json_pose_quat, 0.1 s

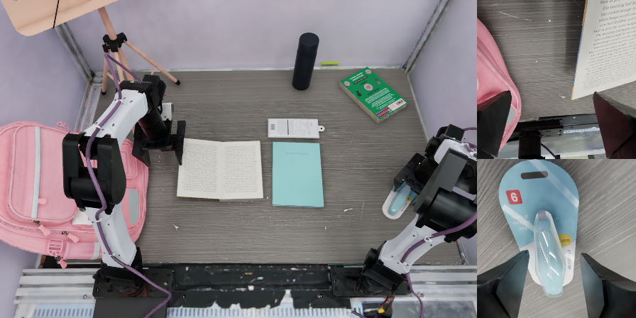R 240 -455 26, 11 -11 -99, -70 -71 0, 55. L 321 241 101, -2 -8 -100, 1 -100 8, 86. Camera -170 11 967, 49 2 -87, 0 -100 -2
{"right": {"position": [0.240, -0.455, 0.026], "rotation": [0.031, 0.923, -0.377, 0.074], "gripper": 0.055}, "left": {"position": [0.321, 0.241, 0.101], "rotation": [0.040, 0.999, 0.006, -0.009], "gripper": 0.086}}

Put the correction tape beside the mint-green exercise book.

{"right": {"position": [0.236, -0.450, 0.018], "rotation": [0.027, 0.925, -0.373, 0.059], "gripper": 0.043}, "left": {"position": [0.322, 0.241, 0.101]}}
